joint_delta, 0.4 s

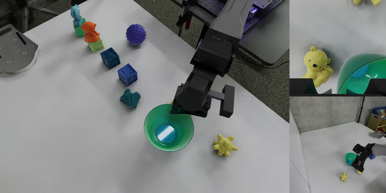R joints 19 153 124 -51 -2 -100, 534 139 72, 16 8 -98, 86 48 18, 28. Camera 756 258 627, -29 -34 -89, -75 66 -1

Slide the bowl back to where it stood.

R500497495498501500490
